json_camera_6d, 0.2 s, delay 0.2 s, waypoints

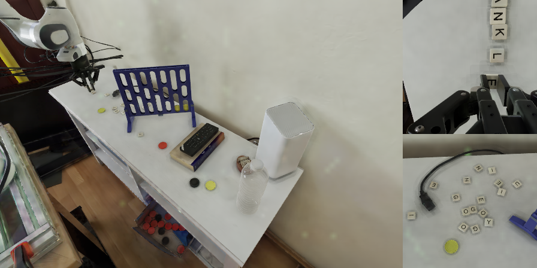R -539 -222 1005, 0 73 68, 73 -47 50, 18. Camera 569, -3 -72 -70
{"arm": {"position": [-0.539, -0.222, 1.005], "rotation": [-0.686, -0.493, 0.535, 0.728, -0.470, 0.500], "gripper": 0.018}}

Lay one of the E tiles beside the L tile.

{"arm": {"position": [-0.535, -0.217, 1.024], "rotation": [-0.717, -0.470, 0.514, 0.696, -0.512, 0.503], "gripper": 0.000}}
